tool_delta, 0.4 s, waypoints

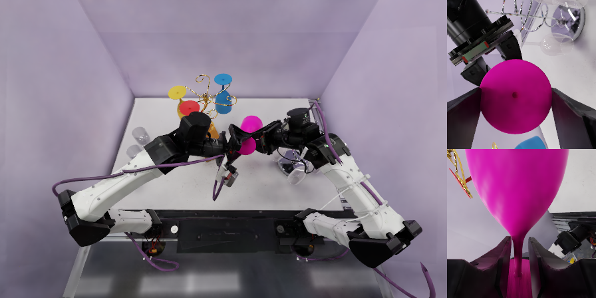R 82 528 354, -67 55 51, 26 80 -54, 22. L 62 505 313, 93 37 6, -33 88 -35, 75. Camera 858, 0 86 51, 100 0 0

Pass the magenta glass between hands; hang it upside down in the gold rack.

R525499432501501499505 L500500500500501500488
